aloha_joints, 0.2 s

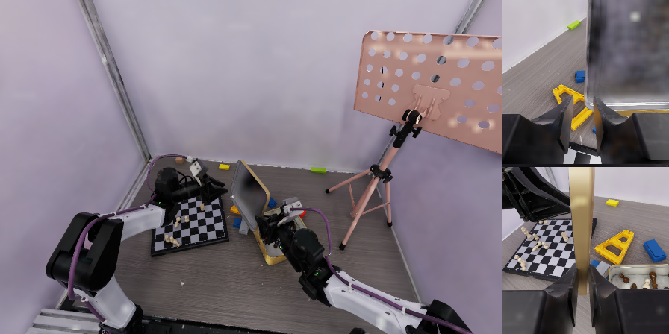R joints 44 73 32 40 8 14, 305 -31 215, 81 59 -2, 56 -79 -24, 13. L joints -9 97 52 40 48 1, 427 110 198, 54 -84 -5, -84 -54 6, 26. Camera -89 -22 828, 71 5 -71, 9 -100 3
[-0.154, 1.696, 0.910, 0.696, 0.843, 0.015, 0.30, 0.766, 1.270, 0.556, 0.696, 0.143, 0.245, 0.15]

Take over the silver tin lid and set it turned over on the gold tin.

[-0.143, 1.663, 0.888, 0.730, 0.863, 0.005, 0.30, 0.750, 1.167, 0.557, 0.526, 0.117, 0.044, 0.00]
